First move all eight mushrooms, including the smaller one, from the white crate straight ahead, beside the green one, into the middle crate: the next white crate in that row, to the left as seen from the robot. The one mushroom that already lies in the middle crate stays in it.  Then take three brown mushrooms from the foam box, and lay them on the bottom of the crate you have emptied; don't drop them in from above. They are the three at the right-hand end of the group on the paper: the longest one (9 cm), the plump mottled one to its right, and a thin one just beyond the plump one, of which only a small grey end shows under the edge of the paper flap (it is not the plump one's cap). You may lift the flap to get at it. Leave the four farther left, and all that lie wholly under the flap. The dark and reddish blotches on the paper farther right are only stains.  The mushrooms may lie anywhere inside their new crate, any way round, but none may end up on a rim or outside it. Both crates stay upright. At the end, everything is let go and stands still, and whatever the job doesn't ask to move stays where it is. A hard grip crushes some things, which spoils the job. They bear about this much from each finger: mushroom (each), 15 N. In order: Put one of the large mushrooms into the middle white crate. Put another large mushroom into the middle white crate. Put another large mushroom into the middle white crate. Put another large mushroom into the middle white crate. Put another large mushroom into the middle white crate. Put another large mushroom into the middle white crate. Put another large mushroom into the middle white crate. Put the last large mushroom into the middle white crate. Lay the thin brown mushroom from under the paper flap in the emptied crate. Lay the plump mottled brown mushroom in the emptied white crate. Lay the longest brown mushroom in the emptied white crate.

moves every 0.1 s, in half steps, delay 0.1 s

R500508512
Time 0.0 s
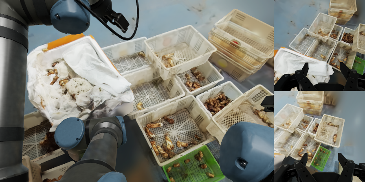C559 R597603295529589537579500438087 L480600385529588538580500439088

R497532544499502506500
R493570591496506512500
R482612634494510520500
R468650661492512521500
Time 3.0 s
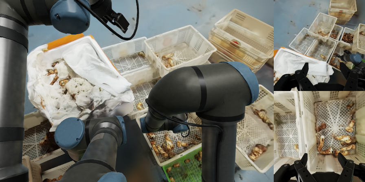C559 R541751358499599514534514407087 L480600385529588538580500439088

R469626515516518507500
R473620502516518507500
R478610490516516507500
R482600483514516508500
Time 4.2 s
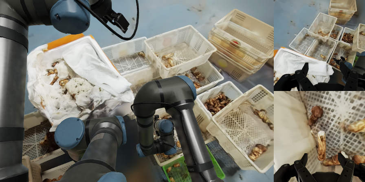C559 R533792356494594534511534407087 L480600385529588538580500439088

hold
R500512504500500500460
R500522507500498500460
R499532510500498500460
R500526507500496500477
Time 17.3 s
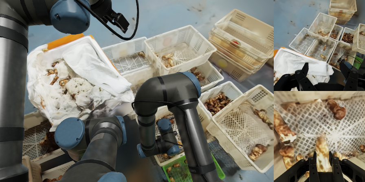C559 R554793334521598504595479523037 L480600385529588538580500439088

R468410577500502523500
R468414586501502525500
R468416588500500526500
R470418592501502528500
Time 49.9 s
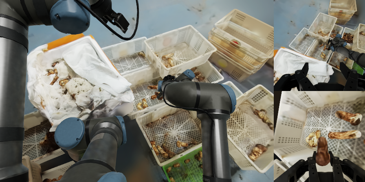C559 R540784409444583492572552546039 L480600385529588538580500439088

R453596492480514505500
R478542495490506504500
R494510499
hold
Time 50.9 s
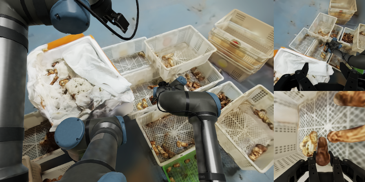C559 R531802408440579487573560533039 L480600385529588538580500439088

R485520498
R492510498
hold
R498500501502500499511
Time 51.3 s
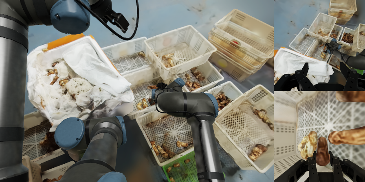C559 R529804408440579487573560533039 L480600385529588538580500439088

R500500500500500500511
R500498500500500500510
R501496502
R526462505
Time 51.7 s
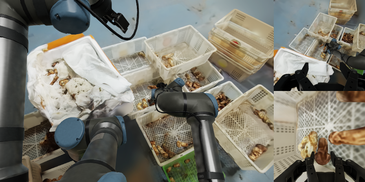C559 R528805408440579487573560533050 L480600385529588538580500439088

R551424510501504497500
R565394509497510495500
R557392505494514494500
R546388495490522492514
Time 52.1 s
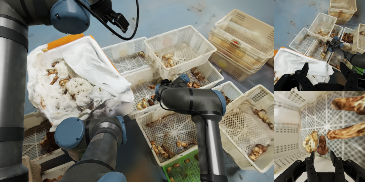C559 R537791409442580489575559530050 L480600385529588538580500439088

R539386490489528490514
R525394484487534487513
R517402482489536486500
R505414478489538486500
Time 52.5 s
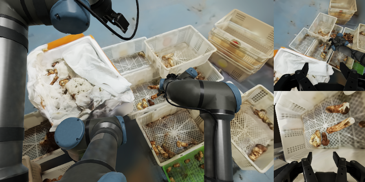C559 R543771407445583493583555511064 L480600385529588538580500439088

R498420478487538487500
R491430478488538489500
R488434477488538489500
R485438476491538489500
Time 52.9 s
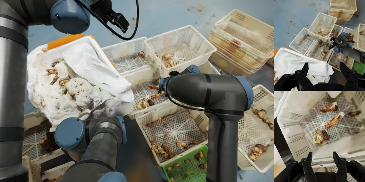C559 R543757402452588499587548486064 L480600385529588538580500439088

R482440476491538489500
R479446473492538491500
R477448474492540491500
R476452473493540493500
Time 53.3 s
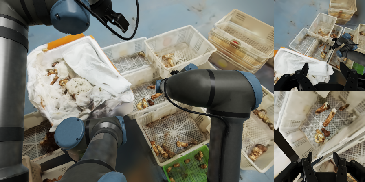C559 R539746397459591506582540460064 L480600385529588538580500439088

R474452474493540493500
R473454472493540493500
R471454473494540494500
R482472483497526495500
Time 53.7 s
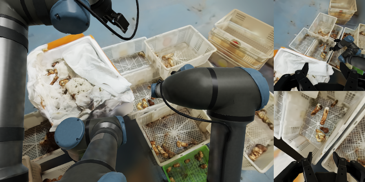C559 R535738393465593511572535440064 L480600385529588538580500439088

R491488494499510498500
hold
hold
hold
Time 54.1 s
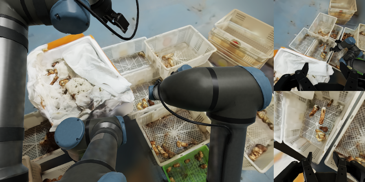C559 R533736391467593513568533434064 L480600385529588538580500439088

hold
R507512493497504499500
R525548472489512493500
R552598439479526485500
R577640405471538476500
R594662375464548468500
R606668349462554462500
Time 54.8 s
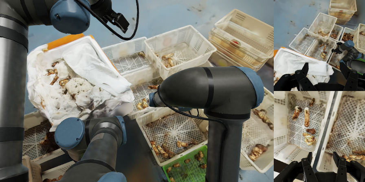C559 R546758376481598502555512417064 L480600385529588538580500439088

R609660331463556459500
R609642324466554457500
R599618330472548459500
R586590347477540463500
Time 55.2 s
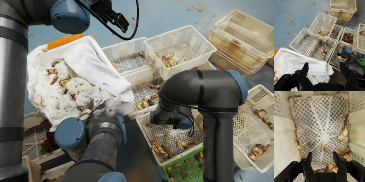C559 R565784345506598483523482404064 L480600385529588538580500439088

R565564377484530470500
R543536421490518480500
R517516463496508490500
R505504490
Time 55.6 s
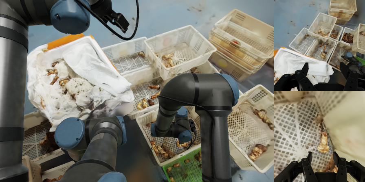C559 R574792329517595474506473404064 L480600385529588538580500439088

R500502496
R500502496
R501502497
hold
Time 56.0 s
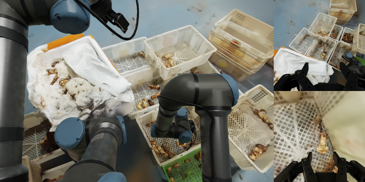C559 R574793329517595474506473404064 L480600385529588538580500439088

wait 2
R502512496500502500500
R505522492500504500500
R505532490500506500500
R506530491500506500500
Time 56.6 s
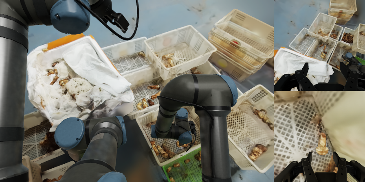C559 R575795328517595474504473404064 L480600385529588538580500439088

R505532492500508500500
R504520495
R503520493
R503522493
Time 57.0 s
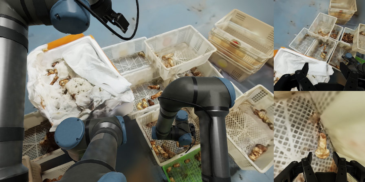C559 R576800326516595473500473404064 L480600385529588538580500439088

R505530492
R505530492
R506530491500502500500
R504520495
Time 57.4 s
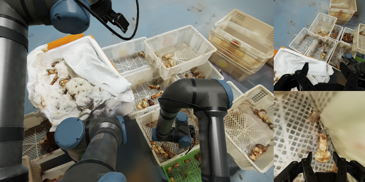C559 R576805325515595473500473404064 L480600385529588538580500439088

R503510498
hold
R501500502500500500477
R499500503500500500477
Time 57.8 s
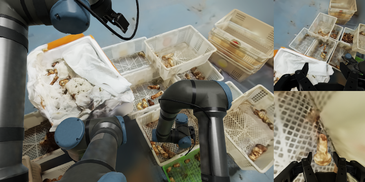C559 R577807324515595473499472404063 L480600385529588538580500439088

R501500502500500500478
R500500500500500500495
R488460522501498506500
R474422542502498511500
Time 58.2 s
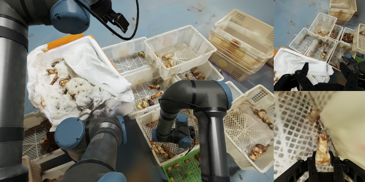C559 R576806325515595473500472404041 L480600385529588538580500439088

R460398565502496518500
R454406571502496522500
R451410580502494527500
R450412583504494528500
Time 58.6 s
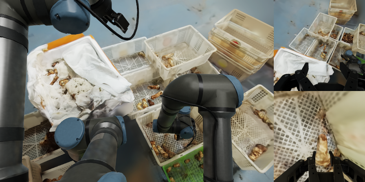C559 R570790335504596474505474404041 L480600385529588538580500439088

R449416584504494528500
R449418584505494530500
R449420584506494529500
R448420587507494531500
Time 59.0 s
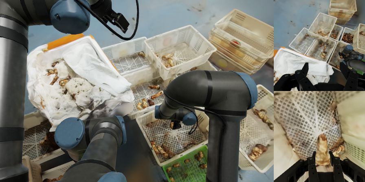C559 R559773352485596476514478403041 L480600385529588538580500439088

R445422586507494531500
R446422588506494532500
R446424588506494532500
R444424589507494534500
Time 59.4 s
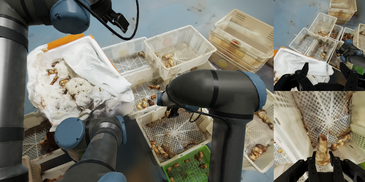C559 R550761366469593479521485403041 L480600385529588538580500439088

R444424589508494532500
R444424589509494534500
R467450556505496520500
R486480523504498510500
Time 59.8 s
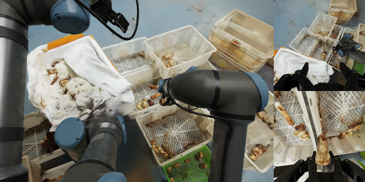C559 R540748382451585482527495404041 L480600385529588538580500439088

hold
hold
hold
hold
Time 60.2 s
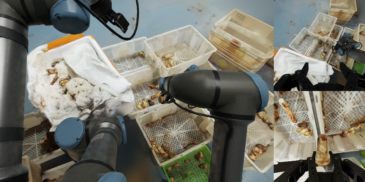C559 R539747384450585482527496404041 L480600385529588538580500439088

R493510511501500502500
R471538548509496506500
R440578594519490512500
R409616623527482516500
R388644626532480520500
R376658615534478524500
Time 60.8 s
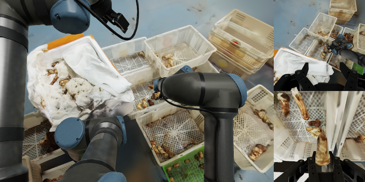C559 R528762401444582489534510406041 L480600385529588538580500439088

R373656588534478524500
R383642559530478521500
R404614531525482517500
R440574514516488511500
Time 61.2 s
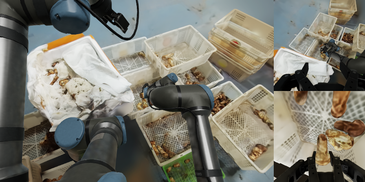C559 R504791417433574497543536418041 L480600385529588538580500439088

R474532504508496505500
R494508501
hold
hold
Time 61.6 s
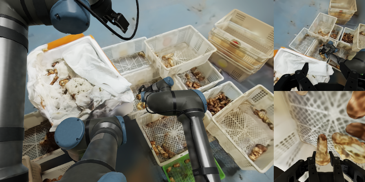C559 R500795417431573498544540420041 L480600385529588538580500439088

hold
R490510499
R483518499
R476524499
R483518499
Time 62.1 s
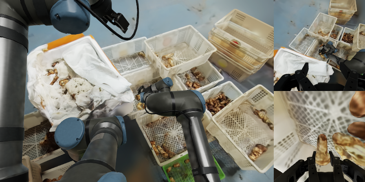C559 R498797417431573498544540420041 L480600385529588538580500439088

R490510499
hold
R500500500500498500511
R501500502500500500511
